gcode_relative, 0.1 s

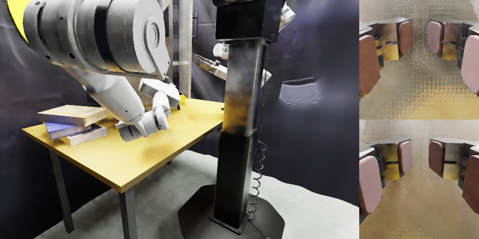R 367 -139 370, 69 59 42, 56 -80 20, 31. L 371 145 289, 67 -71 21, -55 -67 -50, 29. Camera -267 849 362, 56 -77 -31, -81 -59 0

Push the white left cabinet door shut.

T1 G91 G1 X4.7 Y3.6 Z-0.3 A0.0 B0.1 C-0.8 S32.7
T2 G91 G1 X4.8 Y-2.7 Z-0.9 A0.1 B0.1 C0.6 S31.6
